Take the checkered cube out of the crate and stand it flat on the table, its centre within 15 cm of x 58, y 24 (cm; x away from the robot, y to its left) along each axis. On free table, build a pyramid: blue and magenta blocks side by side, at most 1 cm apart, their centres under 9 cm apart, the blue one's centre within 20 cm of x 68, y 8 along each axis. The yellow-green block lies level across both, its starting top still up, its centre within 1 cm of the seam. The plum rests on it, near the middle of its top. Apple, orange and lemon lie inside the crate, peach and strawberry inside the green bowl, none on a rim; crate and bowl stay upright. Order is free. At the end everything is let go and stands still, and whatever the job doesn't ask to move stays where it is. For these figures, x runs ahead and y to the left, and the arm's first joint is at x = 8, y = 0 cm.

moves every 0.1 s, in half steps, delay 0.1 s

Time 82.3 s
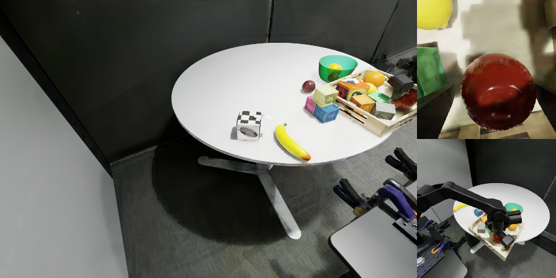C545 R669623407497599511598501518088

hold
hold
hold
R500482500
R501468497
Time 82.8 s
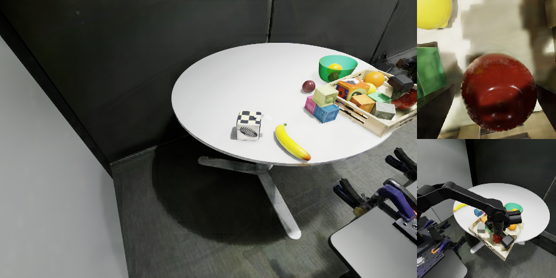C545 R669623407497599511598501518086

R486432502
R469408505
R429418522506496499500
R398442538511496499500
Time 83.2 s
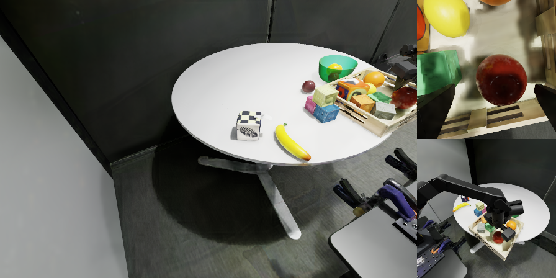C545 R663608408497599512598500519086

R381468548516492501493
R380478550521490502493
R380488550523488503493
R378492551522488505500
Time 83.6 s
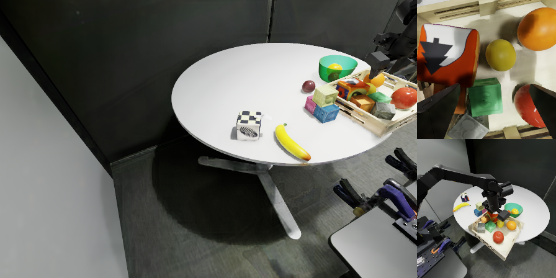C545 R639604418496597524597498526077

R376498552521488508493
R380502555522488510500
R386516559520488511494
R389526561518488511500
